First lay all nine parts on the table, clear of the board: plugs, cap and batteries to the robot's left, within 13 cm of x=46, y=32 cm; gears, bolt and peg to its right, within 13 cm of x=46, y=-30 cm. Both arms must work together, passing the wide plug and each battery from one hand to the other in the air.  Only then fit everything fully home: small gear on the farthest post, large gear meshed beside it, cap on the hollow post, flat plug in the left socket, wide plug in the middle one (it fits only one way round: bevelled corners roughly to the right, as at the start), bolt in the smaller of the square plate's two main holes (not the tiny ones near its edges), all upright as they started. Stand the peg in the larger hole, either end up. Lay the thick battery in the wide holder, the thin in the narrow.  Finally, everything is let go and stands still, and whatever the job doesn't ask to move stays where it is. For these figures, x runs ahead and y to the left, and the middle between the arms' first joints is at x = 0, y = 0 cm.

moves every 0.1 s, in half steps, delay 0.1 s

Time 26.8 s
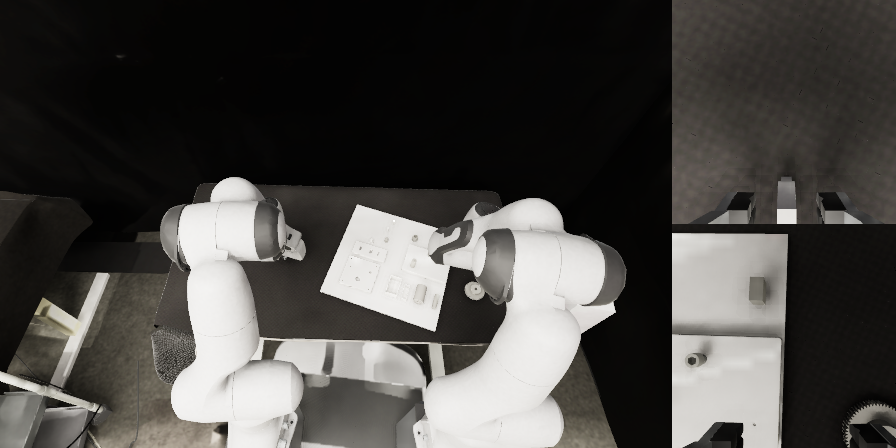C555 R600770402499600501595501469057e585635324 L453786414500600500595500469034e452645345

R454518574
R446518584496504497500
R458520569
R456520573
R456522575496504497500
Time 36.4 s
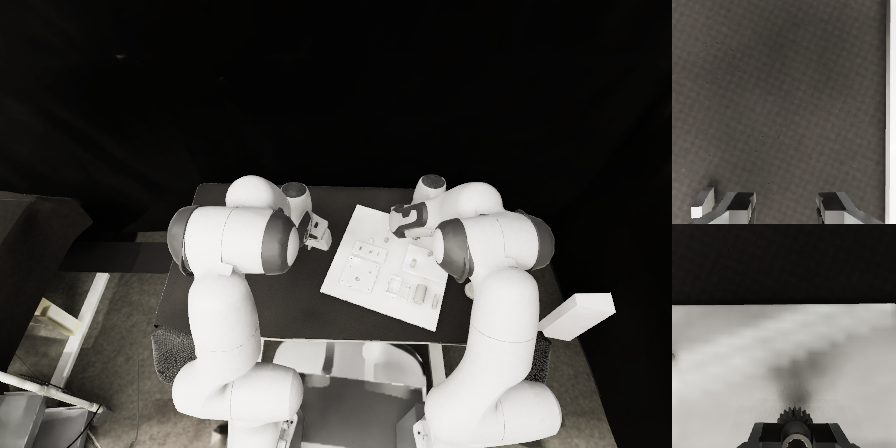C555 R575781433501600500594499465015e577653344 L478771416501600500594499466034e460638336

R553454453 L600504534
R544468459 L571512530
R551480452 L570518532
R558492447 L572522534
R569500441 L584524536
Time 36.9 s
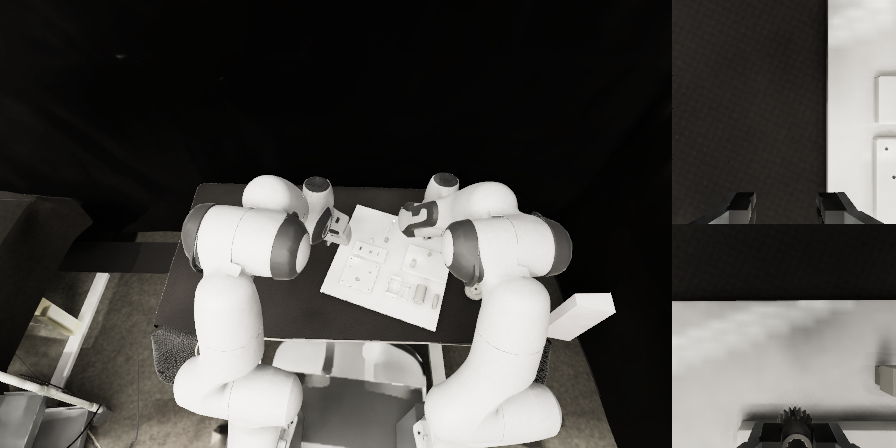C555 R583774425501600499594498466015e579646338 L493769418501600500594499466034e465639337

R559502453 L574524534
R563504452 L578524535499498504500
R563504452 L580524535
R568506447 L588524536
R556504457 L574524534
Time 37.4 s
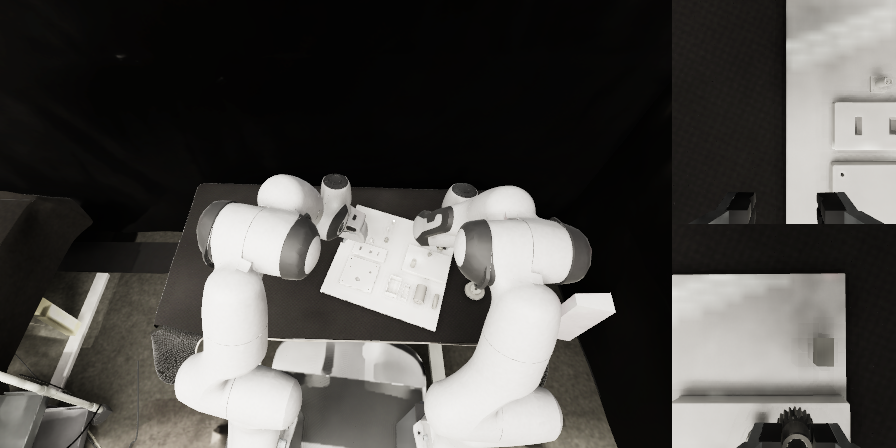C555 R595776415501600498594498465015e584643334 L507768421502600500594498466034e470642339

R558510455506498503490 L578526535
R558514455 L580526535
R565518450 L588528538501498506500
R554516461 L574528534
R542522471 L578530535
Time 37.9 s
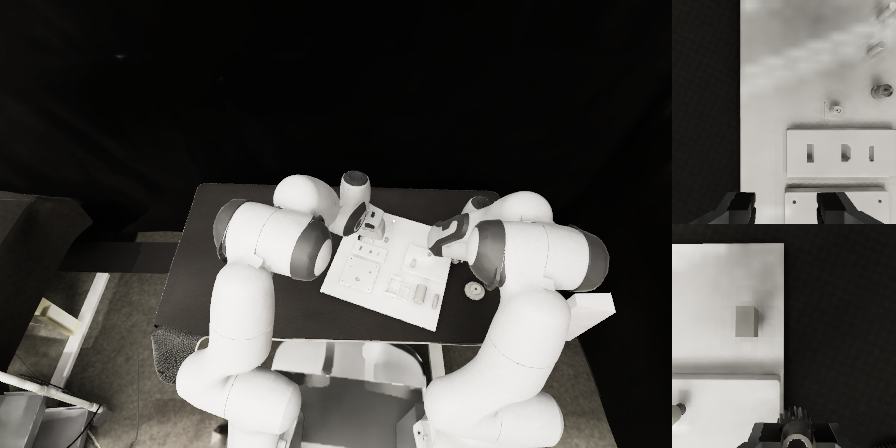C555 R607779405500600498594499466015e588641332 L521769423503600500594497466034e475646342

R531528482 L584532536501500506500
R524536487 L592532539501500506500
R517532496 L572530534501498506500
R512534504 L574534536501498506500
R506536513 L568538535501498506500
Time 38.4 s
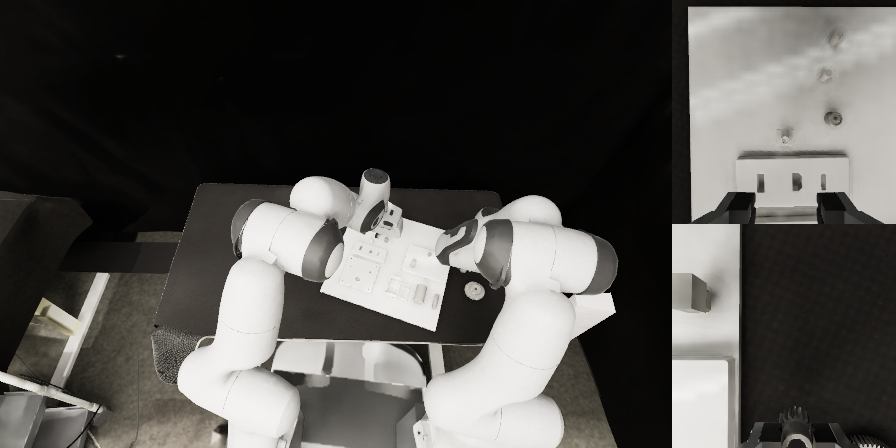C555 R611781400500600498594499466015e591642332 L535769426503600499594496465034e481651345

R504538517 L568538533503498506500
R504540519 L564538533503498508500
R504538519 L557536530503498508500
R503534521 L543540526503498508500
R503528521 L529544524503496506500
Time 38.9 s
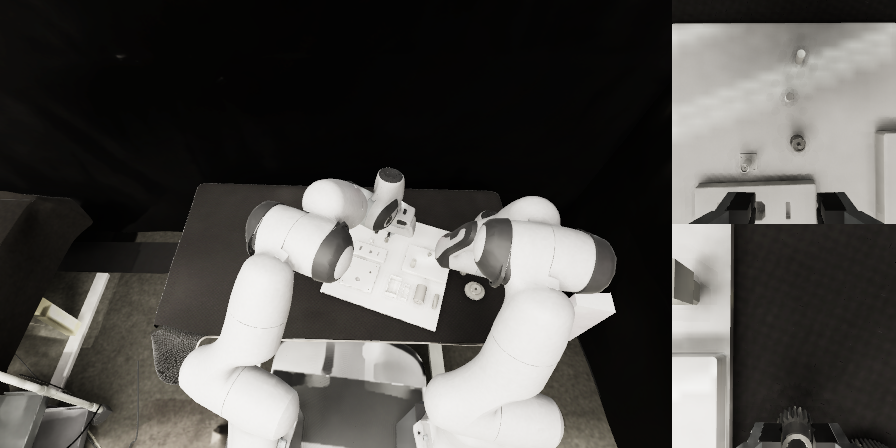C555 R611784399500600498594499466015e591643333 L545772428503600498593496464034e485656347

R505526523 L519546523503496506500
R505524523 L513546522503496508500
R505524523 L515544520505498507500
R503522521 L517542521505498507500
R502518518 L518542519505498507500
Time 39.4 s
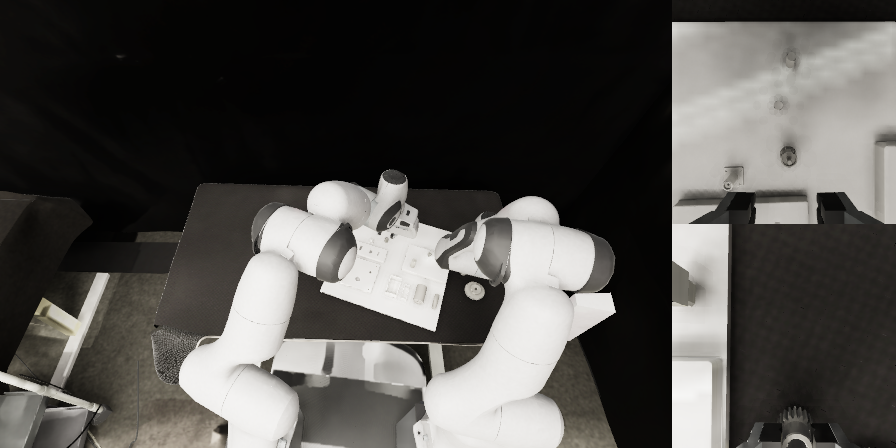C555 R611785400500600500594500466015e592644334 L546775429503600498593496464034e487659349

R500512512 L516536518505498507500
R501504508 L512532518505496507500
R500500502 L509528519505496507500
L508526517505496507500
R499500496 L508524517505498507500
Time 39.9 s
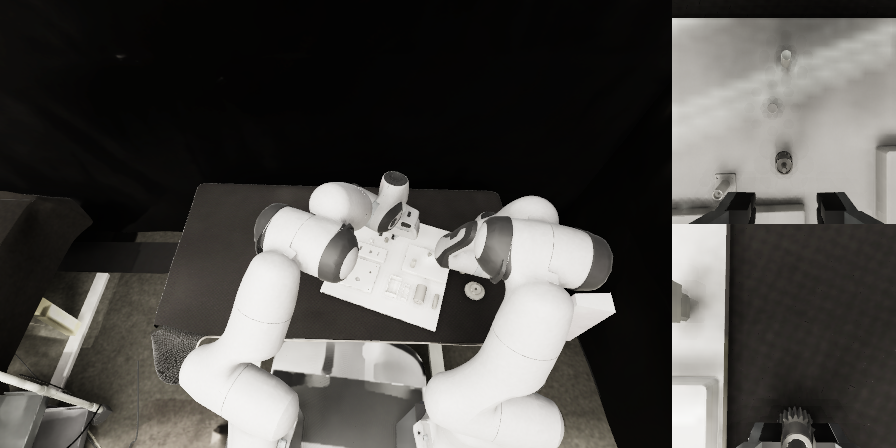C555 R612787402500600501594500466015e593646336 L547777429503600497593496465034e488661350

R499500496 L508526517505498507500
R499500496 L508524515505498507500
R499500496 L507520511503498504500
R499500496 L503510506
R499500496
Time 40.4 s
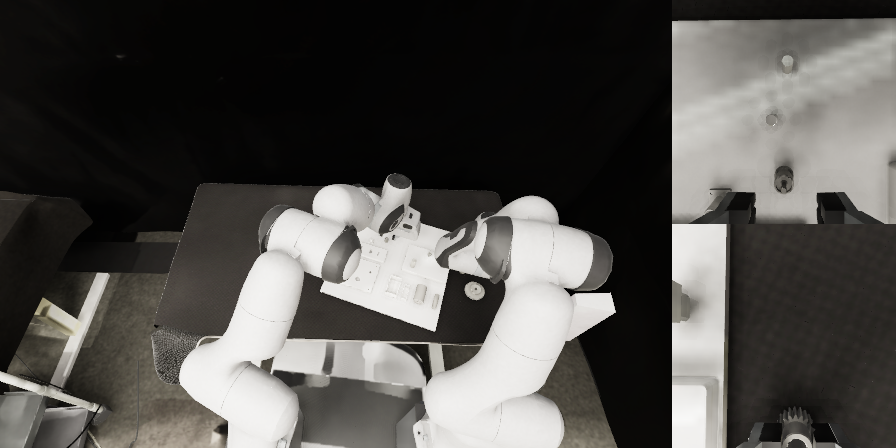C555 R612787402500600501594500466015e593646336 L549781431500600500594500465034e489664351

R499500496 L498494502
R499500496 L496492499
R499500496 L496492497
R499500496 L497494496
R499500496 L497494496
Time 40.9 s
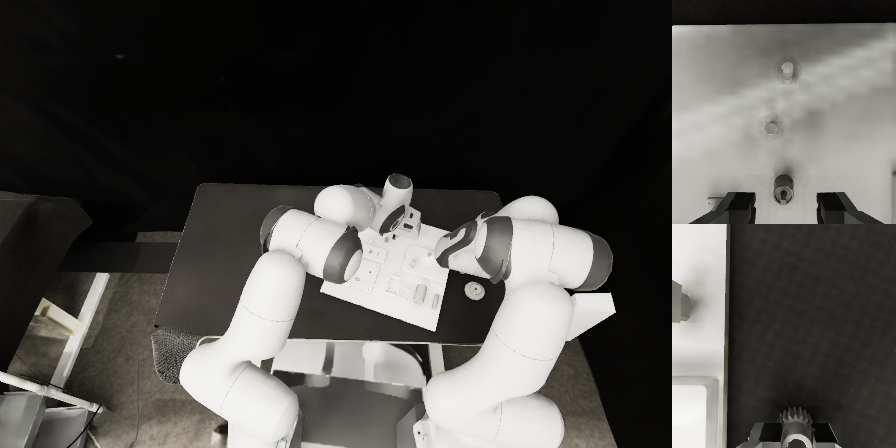C555 R612787402500600501594500466015e593646336 L549780432500600500594500466034e490665351

R499500496 L497494496
R499500496 L497494496
R499500496 L497494494
R499500496 L497494494
R499500496 L495496493
R499500496 L495498493
R499500496 L495500493
R499500496 L497500496
R499500496
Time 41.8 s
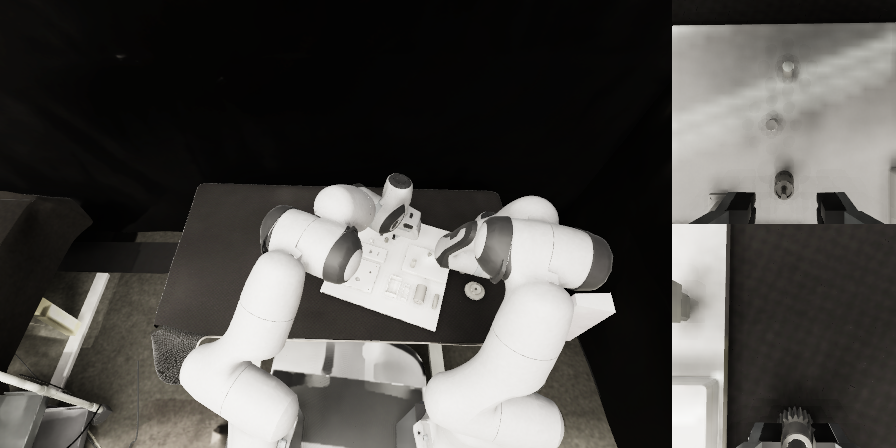C555 R612787402500600501594500466015e593646336 L548780431500600500594500466034e490664351

R499500496
R499500496
R499500496
R499500496498498500525 L500512502500500500507
R499500496498498500525 L500520502500500500507
R499500496498500500524 L500526502500500500506
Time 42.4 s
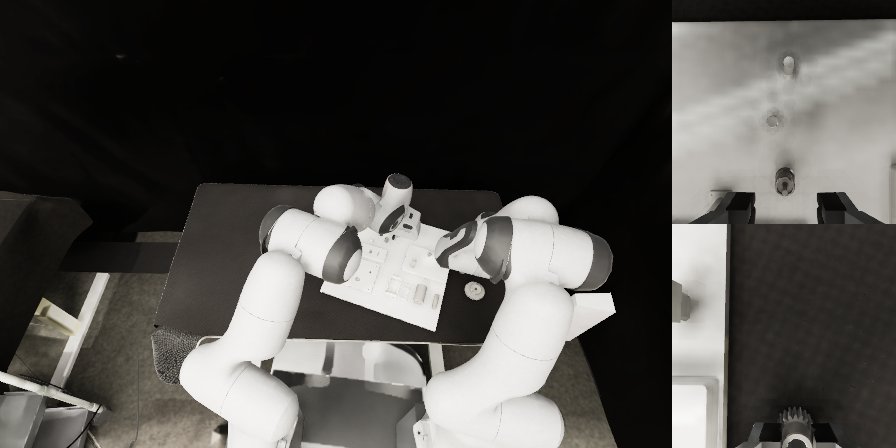C555 R611787402500600500594500467035e593646336 L548780431500600500594500466038e490664351

R500496502 L501530504
R501492508 L503534506
R501490508 L505536511
R501490508 L507536511
R501492508 L506536513
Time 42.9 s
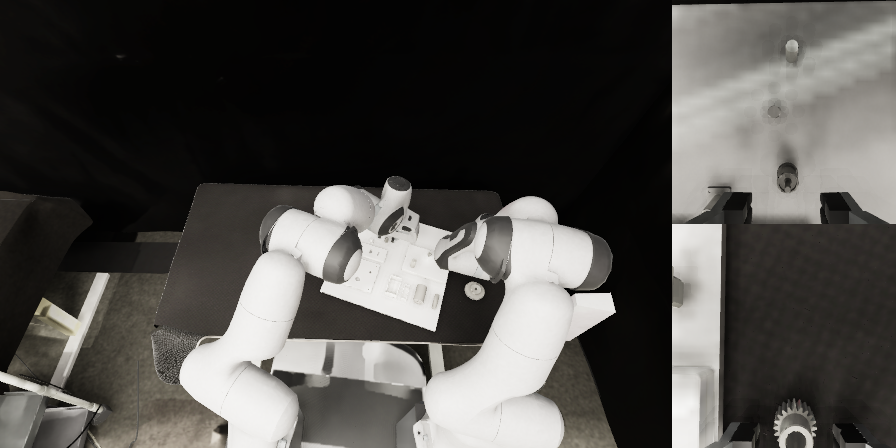C555 R611788401499600499594500467040e593646336 L547782429499600498594500466038e490664351

R501492506 L508532515
R501494504 L510528515
R502494500 L510524517
R502496498 L510522517
R503496496 L510520517
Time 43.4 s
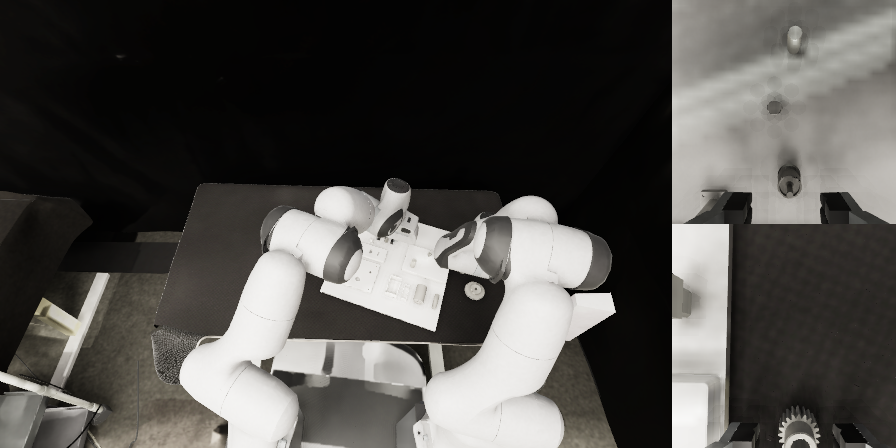C555 R611787402500600500594500467040e593646336 L547784429499600498594500466038e490666352

R503496496 L510518515
R500496498 L508514513
R500496498 L507508509
R498496500 L505502507
L504498503
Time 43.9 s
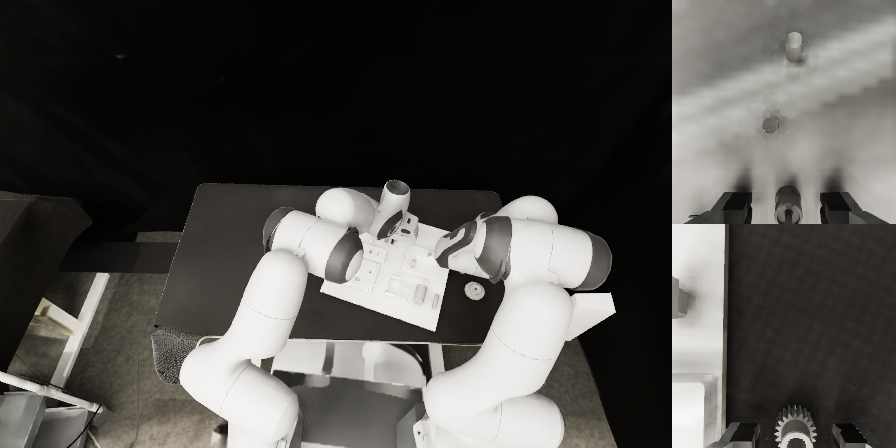C555 R612787402500600500594500466040e593646336 L548787431500600500594500466038e491668353

L502496498
L501496496
L499496496
L499496494
L499496494
L499496496
L499496496
L497496496
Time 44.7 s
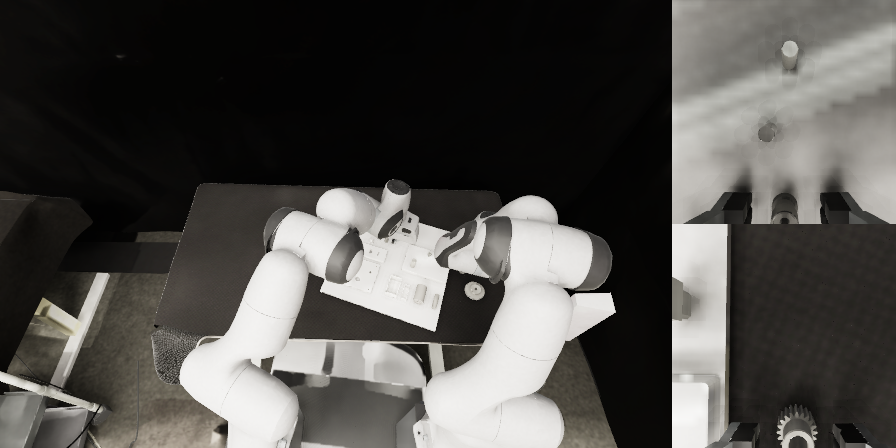C555 R611787402500600500594500466040e593645336 L548787431500600500594500465038e491668353

L496496497
L496496497
L496498497
L496498497
L496496497
L498496498
L498496498
L498496498
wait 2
L499500496
hold
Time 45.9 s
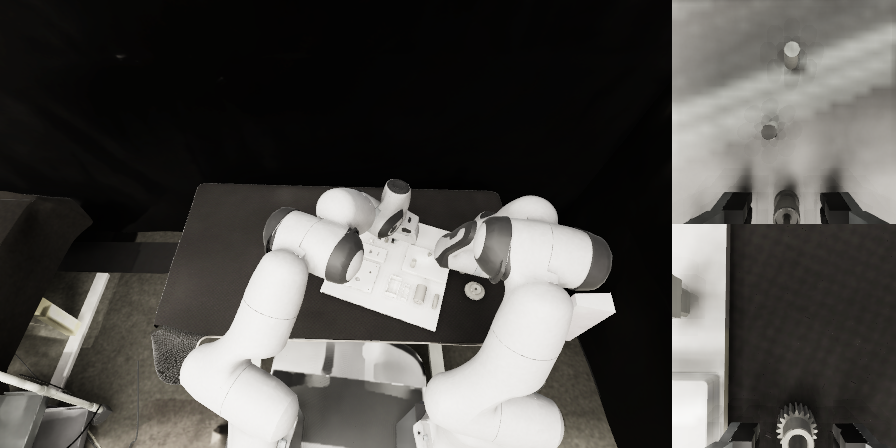C555 R611787402500600500594500466040e593645336 L548786431500600500594500465038e491668353

hold
L500500500500500498462
L502500500500500498462
L502500502500500498475
L502502502500500498488
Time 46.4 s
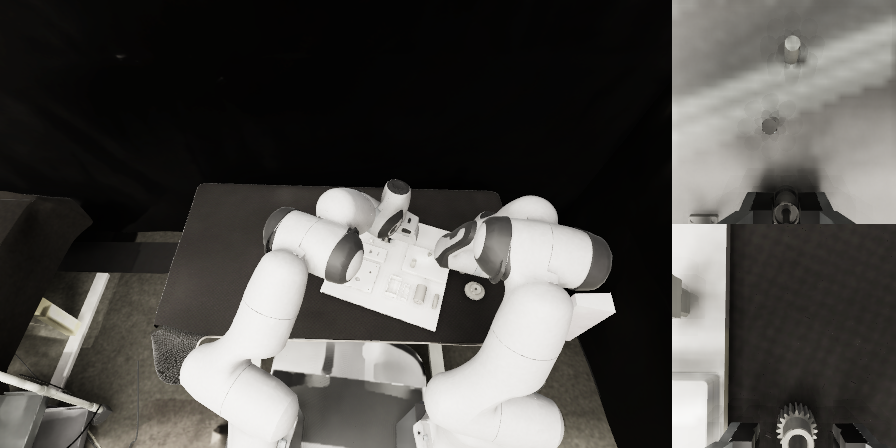C555 R611787402500600500594500466040e592645336 L548786431500600500594500465012e491668353

L502502502500500498488
L502502502500500498488
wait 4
R502478502 L500480502
R502454502 L500458502
R483428510 L484436500
R462408515 L466422495
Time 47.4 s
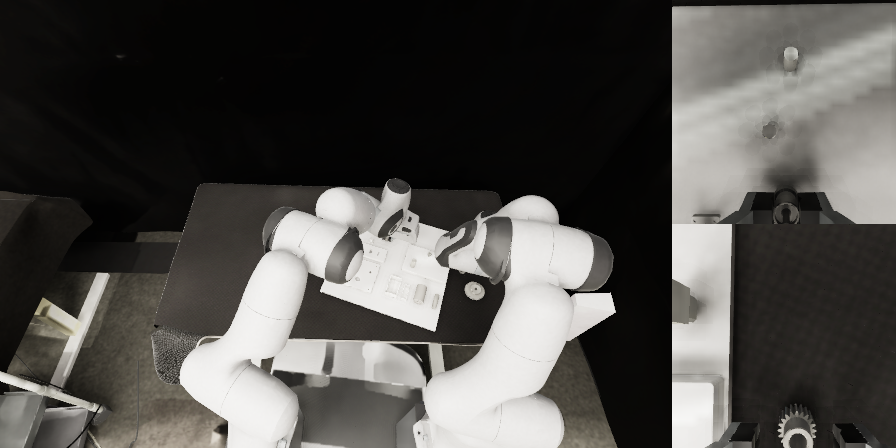C555 R611784403500600501594500466040e591643334 L549783432501600501594500466012e489666352

R435420521 L435434487
R416438525 L412454480
R405460528 L398472476494502501490
R431484519 L420486477494502501490
R433500521498502502500 L424492480
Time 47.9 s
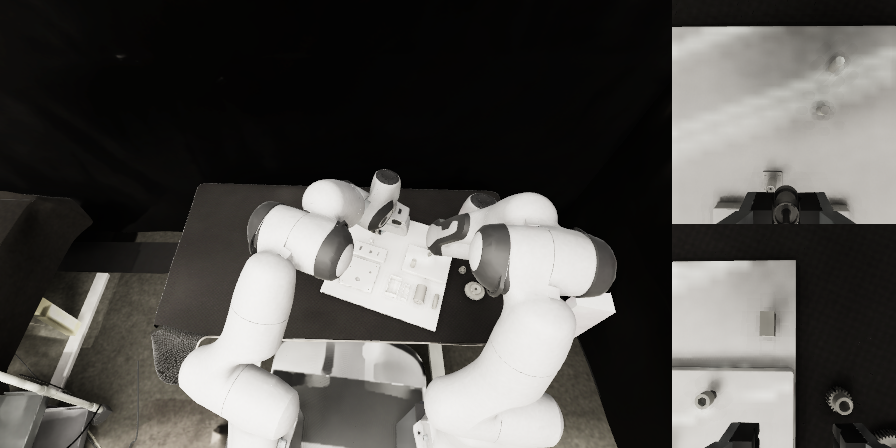C555 R598771408500600501594500466040e586638328 L535775432499600501594501467012e484657349

R434508527 L424494480
R422512538 L416496481
R437512536 L433494485
R451530532 L427494484
R472550527 L423492486
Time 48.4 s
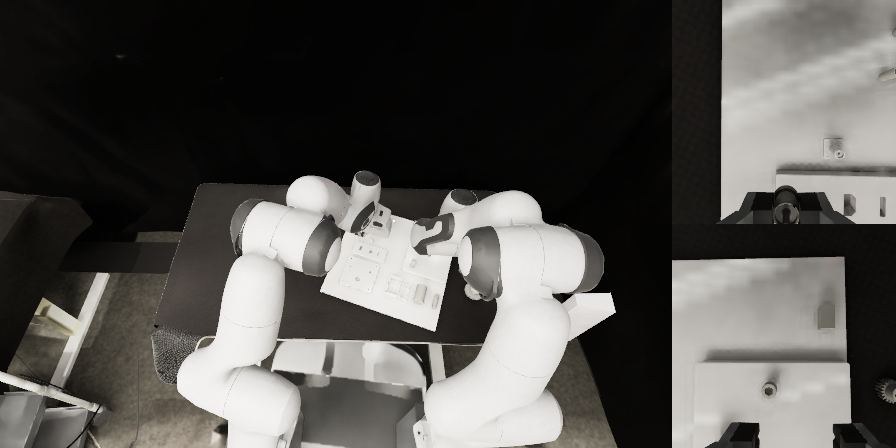C555 R586770411500600502594501466040e582638329 L521776430499600500595501467013e477652348

R483568524 L413494484
R489564525 L431494487
R490552527 L427494486
R490538527 L425494486
R493526525 L417496485
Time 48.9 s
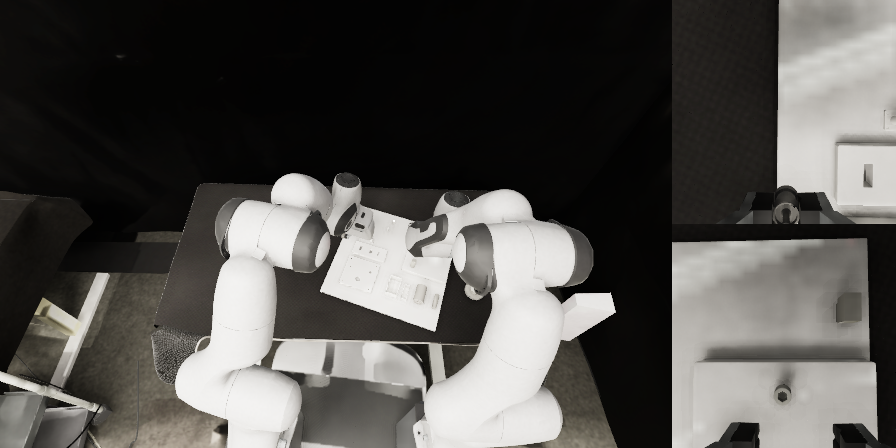C555 R585776411500600500594500465040e581641332 L507776428498600500594502467013e472649346

R493520523 L435496489
R493520519 L431498489
R496518514 L427498488
R499512508 L417500487
R502506502 L435498489
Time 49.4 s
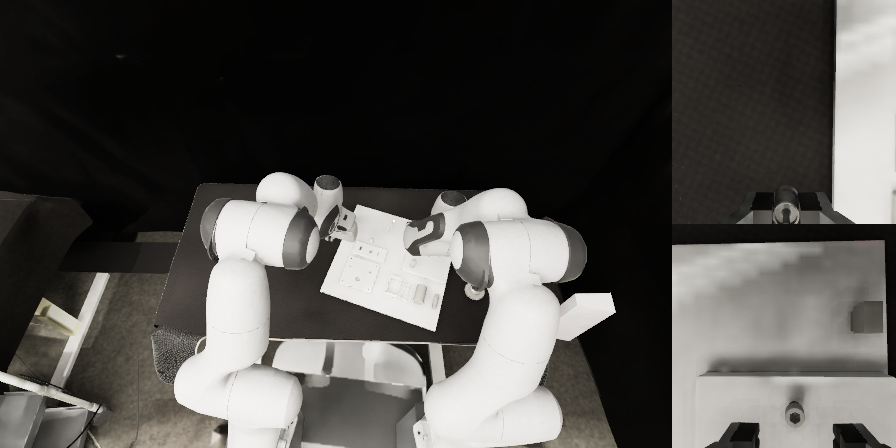C555 R584779414500600500594500466040e581643335 L492777426498600500594501467013e467647345

L431498491
R503494496 L429500490
R503492496 L419502489
R503492496 L435502491
R503492496 L430504493
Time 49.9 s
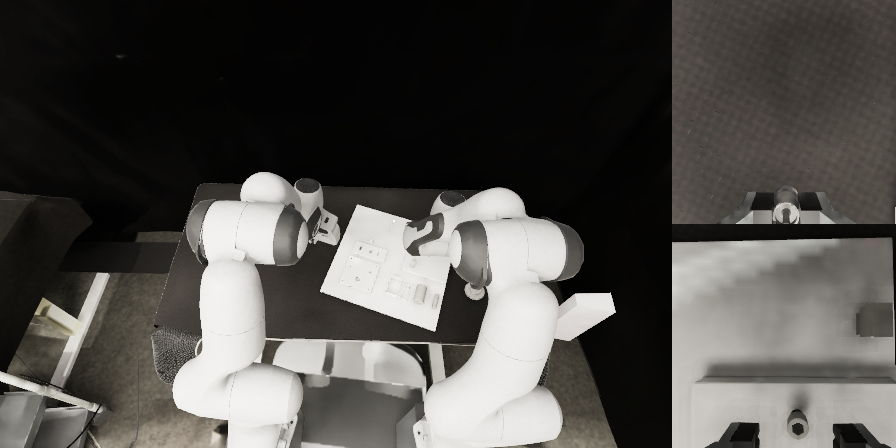C555 R584780415500600500594500466040e581644336 L478779424498600500594501467013e461645345

R503492496 L432506493
R501492496 L432508493
R501492496 L436508493
R499492496 L450514495
R499494496 L466518497
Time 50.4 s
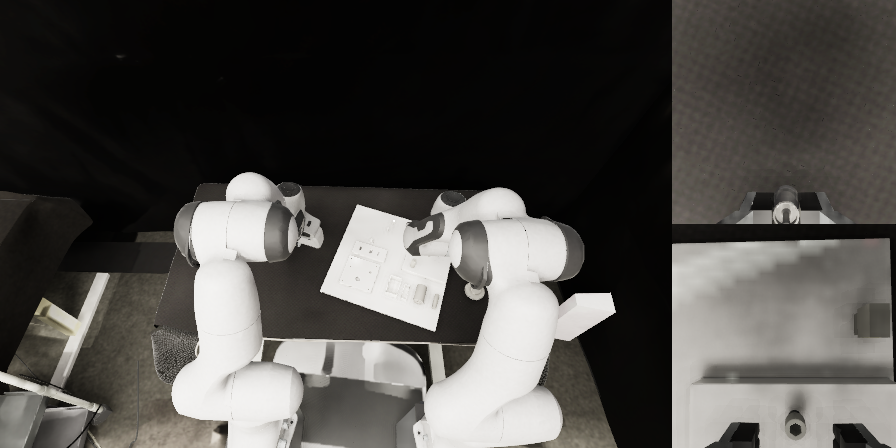C555 R584779415500600500594500465040e581644336 L465781423498600500594501467013e457645345

R499494496 L478522501
R499496494 L485524504
R499498492 L489526507
R499500492 L493530509
R499500492 L495532509
